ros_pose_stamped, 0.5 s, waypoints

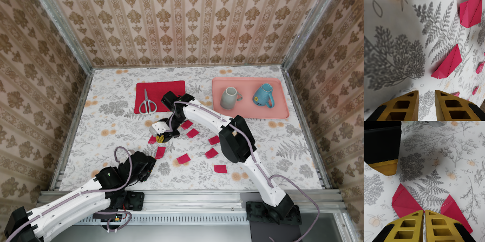R 252 168 60, -49 57 -66, 71 70 8, 0. L 154 189 28, 55 -32 -77, 67 -37 64, 14. Camera -93 20 851, 49 6 -87, 8 -100 -2
right_pose: {position: {x: 0.2516, y: 0.1678, z: 0.0599}, orientation: {x: -0.340, y: -0.845, z: -0.192, w: 0.365}}
right_gripper: {position: 0.0000}
left_pose: {position: {x: 0.1543, y: 0.1888, z: 0.0276}, orientation: {x: 0.812, y: 0.475, z: 0.167, w: 0.295}}
left_gripper: {position: 0.0144}

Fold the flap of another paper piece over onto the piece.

right_pose: {position: {x: 0.2382, y: 0.1609, z: 0.0299}, orientation: {x: -0.353, y: -0.840, z: -0.153, w: 0.382}}
left_pose: {position: {x: 0.1647, y: 0.1863, z: 0.0259}, orientation: {x: 0.806, y: 0.475, z: 0.178, w: 0.305}}
left_gripper: {position: 0.0149}
